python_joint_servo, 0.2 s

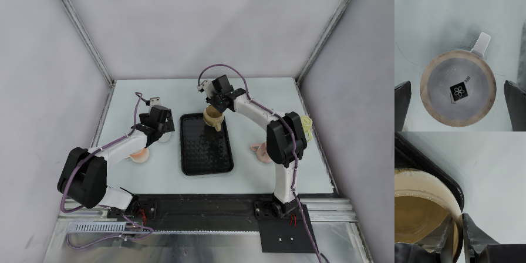R joints 30 118 95 -29 4 -24, 465 -71 106, 58 25 -77, 70 -65 31, 8. L joints -25 85 49 -10 -28 -25, 360 212 98, 75 16 -64, 21 -98 -1, 86. Camera -119 12 854, 51 2 -86, 1 -100 -2
right.servo_j([0.517, 2.053, 1.665, -0.504, 0.062, -0.427])
right.gripper.move(0.008)
left.servo_j([-0.438, 1.479, 0.847, -0.178, -0.493, -0.433])
left.gripper.move(0.086)

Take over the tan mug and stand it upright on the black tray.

right.servo_j([0.530, 2.056, 1.572, -0.421, 0.083, -0.380])
right.gripper.move(0.000)
left.servo_j([-0.438, 1.508, 0.802, -0.100, -0.481, -0.433])
